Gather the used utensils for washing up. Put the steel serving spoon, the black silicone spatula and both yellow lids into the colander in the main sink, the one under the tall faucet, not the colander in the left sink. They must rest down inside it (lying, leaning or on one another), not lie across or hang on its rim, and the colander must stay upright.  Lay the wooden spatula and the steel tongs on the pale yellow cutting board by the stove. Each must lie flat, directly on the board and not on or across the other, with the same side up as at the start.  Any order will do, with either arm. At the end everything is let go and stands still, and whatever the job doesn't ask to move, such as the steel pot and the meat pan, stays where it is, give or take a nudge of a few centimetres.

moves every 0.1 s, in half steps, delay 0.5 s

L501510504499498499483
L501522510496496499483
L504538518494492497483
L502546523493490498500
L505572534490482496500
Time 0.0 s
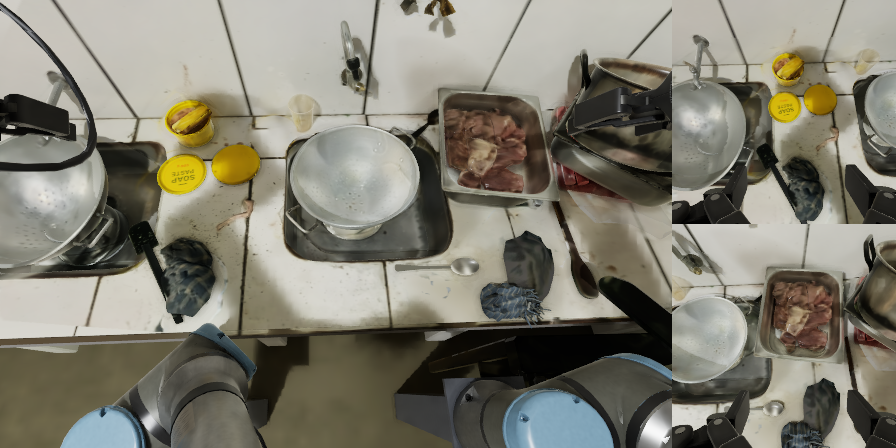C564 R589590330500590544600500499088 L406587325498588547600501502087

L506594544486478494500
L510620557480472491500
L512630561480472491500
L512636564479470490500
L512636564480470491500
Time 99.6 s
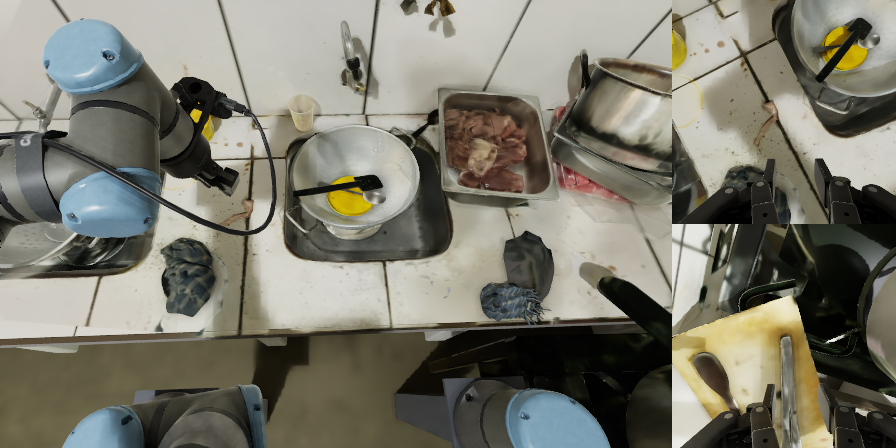C564 R770646261482598511410488459043 L448632334509598518591500458039

done
